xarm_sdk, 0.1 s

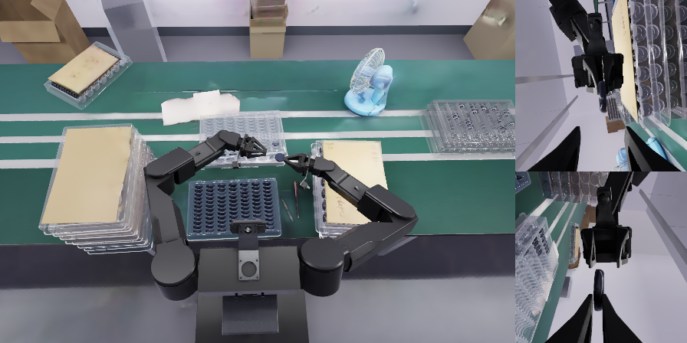R 455 -159 288, 30 95 -1, -8 3 100, 8. L 489 -69 295, -33 -94 -8, 15 3 -99, 37. Camera -145 -7 1360, 46 -3 -89, -4 -100 1
right.set_servo_cartesian([455.3, -159.3, 287.9, 90.3, 4.7, 162.5])
right.set_gripper_position(68)
left.set_servo_cartesian([489.2, -68.7, 295.5, -94.5, 7.8, 159.9])
left.set_gripper_position(316)

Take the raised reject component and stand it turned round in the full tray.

right.set_servo_cartesian([455.3, -159.4, 288.0, 90.3, 4.7, 162.4])
right.set_gripper_position(33)
left.set_servo_cartesian([479.9, -83.5, 294.9, -90.3, 5.2, 161.9])
left.set_gripper_position(320)
